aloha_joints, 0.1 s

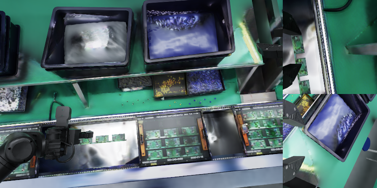R joints 1 -113 -30 -99 -96 60 24, 522 -368 525, 62 30 -72, 54 -83 12, 68. L joints 79 97 67 -122 132 47 50, 366 298 134, 21 -3 -98, -15 -99 0, 65. Camera 217 40 997, 34 -3 -94, -10 -100 0
[1.382, 1.701, 1.165, -2.125, 2.297, 0.814, 0.867, 0.61, 0.026, -1.980, -0.532, -1.736, -1.673, 1.047, 0.420, 0.63]

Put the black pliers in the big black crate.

[1.300, 1.500, 1.237, -2.167, 2.035, 0.929, 0.628, 0.50, 0.026, -1.980, -0.532, -1.736, -1.673, 1.047, 0.420, 0.63]
